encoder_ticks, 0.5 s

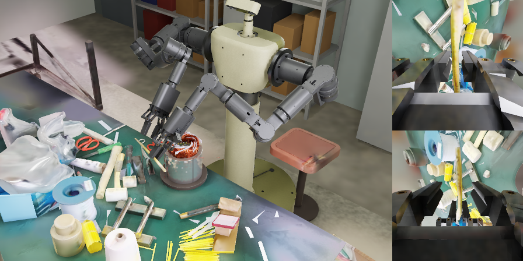R joints -7 104 39 -69 25 102 151, 579 -19 289, 68 5 -73, -73 11 -67, 46. L joints -147 -104 148 -85 -13 95 -145, 618 54 250, 63 -22 -75, 74 -10 66, 16. Camera 1495 1055 1265, -61 -55 -56, -67 74 0
1966,3233,2491,1268,2332,3206,3769,46,373,864,3727,1076,1896,3126,394,16

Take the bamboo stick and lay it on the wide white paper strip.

1966,3233,2491,1268,2332,3206,3769,46,354,856,3724,1053,1884,3167,382,10
